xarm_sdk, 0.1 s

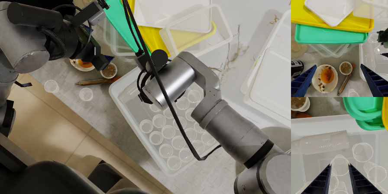R 351 135 45, 9 24 -97, 94 -34 0, 40. L 340 326 166, 55 -13 -82, -25 -97 -2, 103. Camera 173 41 821, 18 14 -97, 61 -80 0
right.set_servo_cartesian([351.5, 134.9, 44.7, 180.0, -14.9, 70.2])
right.set_gripper_position(326)
left.set_servo_cartesian([340.4, 325.8, 165.6, -178.6, -34.7, -15.3])
left.set_gripper_position(850)

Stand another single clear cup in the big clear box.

right.set_servo_cartesian([351.5, 135.8, 40.7, 180.0, -14.9, 70.7])
right.set_gripper_position(434)
